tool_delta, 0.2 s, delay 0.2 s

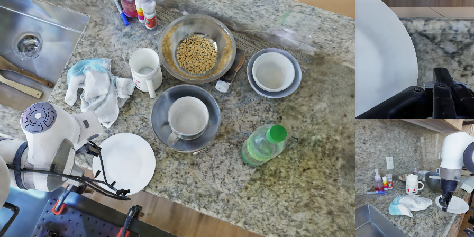R -274 939 180, 0 100 0, -93 0 36, 1. Camera 1145, 0 96 28, 100 0 0

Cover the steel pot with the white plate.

R496501502500500501499
